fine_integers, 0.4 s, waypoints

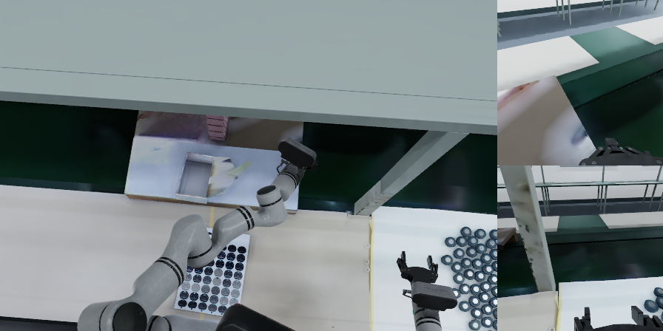R 421 -329 118, 79 21 -58, 26 -97 1, 64. L 592 45 69, 71 -9 -70, -13 -99 0, 0. Camera 112 18 1459, 26 12 -96, 41 -91 0
42055,-32897,11767,-26770,-3616,-13748,6420,59217,4550,6909,28476,-1872,11987,0

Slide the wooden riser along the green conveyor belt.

42055,-32897,11767,-26770,-3616,-13748,6420,59463,4002,6109,28379,-1899,12008,0
